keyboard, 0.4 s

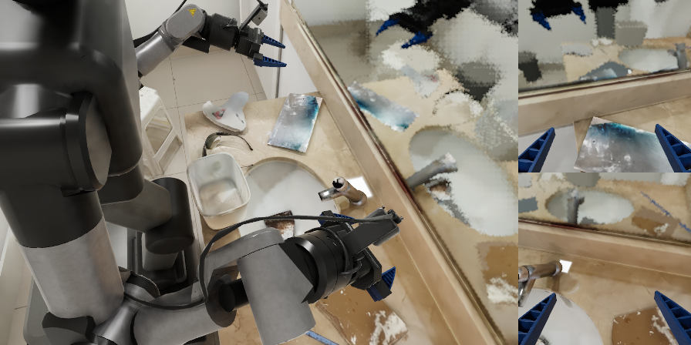R 214 530 197, 72 58 39, 48 1 -88, 101. L 75 546 811, 95 30 -5, -3 -8 -100, 101. Camera 740, 1 83 56, 100 -1 0

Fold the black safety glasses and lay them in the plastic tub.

L> d58 f55 s26 k11 e2 j13
